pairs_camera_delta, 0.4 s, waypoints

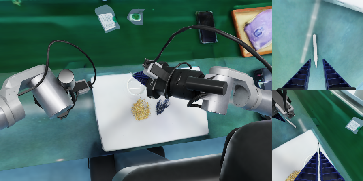R -2 -51 761, -81 -19 55, 36 -91 22, 7. L -278 47 803, -19 15 97, 43 90 -6, 31. Camera 852, 19 -15 -97

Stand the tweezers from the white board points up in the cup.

R: position x=-2 y=+2 z=+9 rotation rx=+0.0 ry=-0.1 rz=+0.0 grip=-7 | L: position x=+0 y=+0 z=+0 rotation rx=+0.1 ry=+0.0 rz=-0.1 grip=-1
